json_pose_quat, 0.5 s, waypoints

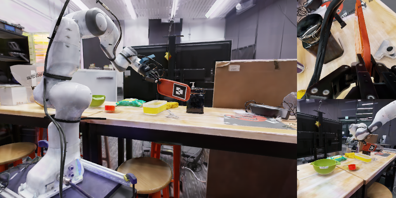R 597 -173 212, 4 -82 -58, -93 19 -32, 12. Camera -391 -571 232, 89 44 -13, 44 -90 1
{"arm": {"position": [0.597, -0.173, 0.212], "rotation": [0.244, 0.505, -0.730, 0.390], "gripper": 0.012}}

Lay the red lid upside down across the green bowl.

{"arm": {"position": [0.573, 0.034, 0.222], "rotation": [0.027, 0.515, -0.722, 0.460], "gripper": 0.000}}
